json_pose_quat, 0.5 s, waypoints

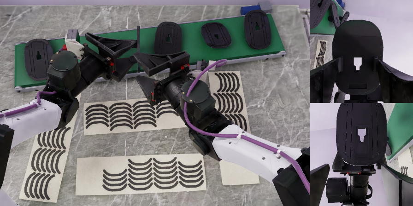R 378 22 203, 84 52 -14, -15 -3 -99, 85. L 435 55 184, 78 -62 -13, 16 -1 99, 64. Camera 2 -5 863, 39 -1 -92, 3 -100 2
{"right": {"position": [0.378, 0.022, 0.203], "rotation": [0.582, -0.650, 0.384, -0.303], "gripper": 0.085}, "left": {"position": [0.435, 0.055, 0.184], "rotation": [0.605, 0.662, 0.358, 0.260], "gripper": 0.064}}

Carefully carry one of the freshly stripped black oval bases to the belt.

{"right": {"position": [0.397, 0.021, 0.190], "rotation": [0.564, -0.639, 0.412, -0.321], "gripper": 0.086}, "left": {"position": [0.434, 0.054, 0.185], "rotation": [0.607, 0.662, 0.356, 0.257], "gripper": 0.050}}
